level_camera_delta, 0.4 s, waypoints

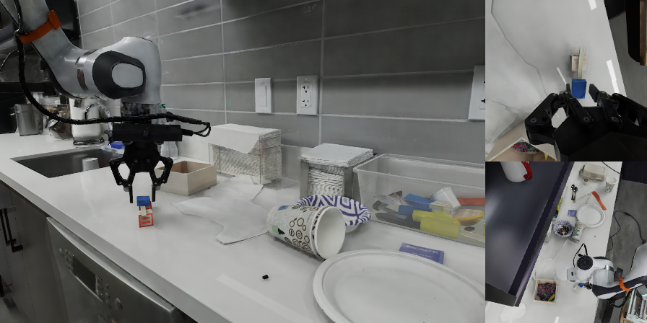R -239 242 714, -7 100 -3, -94 -8 -33, 46. Camera 288, -1 22 97, 100 3 0

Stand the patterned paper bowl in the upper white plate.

R510426498500502498501
